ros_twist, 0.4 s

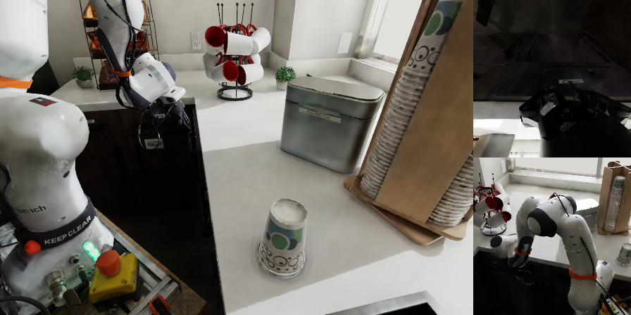R 554 174 -63, 32 -30 -90, 68 73 0, 30. Camera -64 -502 407, 68 48 -55, 58 -81 0

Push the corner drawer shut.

twist: {linear: {x: -0.002, y: 0.001, z: -0.001}, angular: {x: 0.00, y: 0.00, z: 0.00}}
gripper: {position: 0.030}
